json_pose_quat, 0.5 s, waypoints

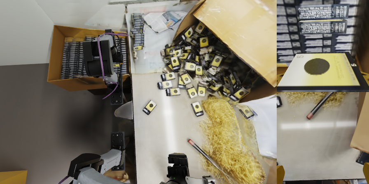R 278 -233 316, 46 0 -89, 0 -100 -1, 93. L -4 378 21, 0 -1 -100, 100 -1 0, 66. Camera 130 -54 837, 2 25 -97, 100 -6 0
{"right": {"position": [0.278, -0.233, 0.316], "rotation": [0.002, -0.971, 0.002, -0.237], "gripper": 0.093}, "left": {"position": [-0.004, 0.378, 0.021], "rotation": [0.004, 0.709, 0.705, -0.003], "gripper": 0.066}}

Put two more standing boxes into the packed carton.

{"left": {"position": [-0.004, 0.380, -0.023], "gripper": 0.055}}
